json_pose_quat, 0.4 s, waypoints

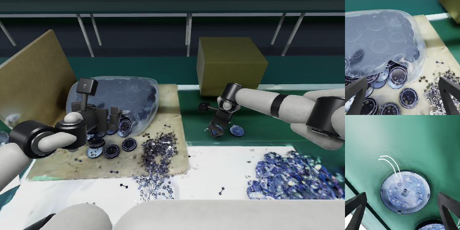R 560 -140 20, 5 9 -99, 87 -50 0, 87. L 455 273 236, 85 -18 -50, -20 -98 0, 89. Base. Camera 65 59 622, 69 0 -72, 0 -100 0
{"right": {"position": [0.560, -0.140, 0.020], "rotation": [0.027, -0.864, -0.501, -0.044], "gripper": 0.087}, "left": {"position": [0.455, 0.273, 0.236], "rotation": [0.052, 0.861, -0.087, 0.498], "gripper": 0.089}, "base": [0.000, 0.000, 0.000]}

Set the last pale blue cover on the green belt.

{"right": {"position": [0.550, -0.156, 0.065], "rotation": [0.029, -0.863, -0.503, -0.046], "gripper": 0.088}, "left": {"rotation": [0.053, 0.861, -0.087, 0.498]}}
